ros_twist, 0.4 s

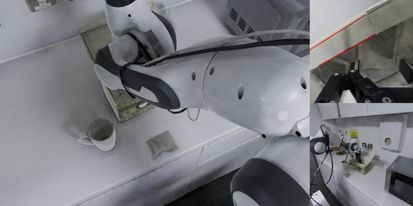R 661 78 78, 9 -10 -99, 42 91 -5, 70. Camera 178 233 785, 46 -20 -86, -40 -92 0

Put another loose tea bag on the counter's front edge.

twist: {linear: {x: 0.000, y: 0.001, z: 0.000}, angular: {x: 0.00, y: 0.00, z: 0.03}}
gripper: {position: 0.026}
